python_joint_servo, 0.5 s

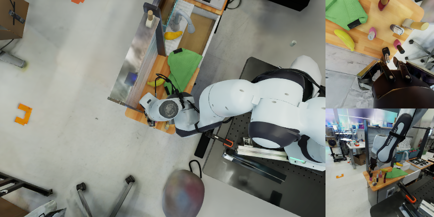R joints -3 64 12 -95 -36 174 12, 668 158 84, 26 13 -96, -44 90 0, 36. Camera 584 162 1259, 2 -5 -100, -91 -42 0
arm.servo_j([-0.046, 1.126, 0.210, -1.658, -0.633, 3.029, 0.204])
arm.gripper.move(0.036)

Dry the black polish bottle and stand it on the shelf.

arm.servo_j([-0.033, 1.182, 0.199, -1.603, -0.629, 3.052, 0.207])
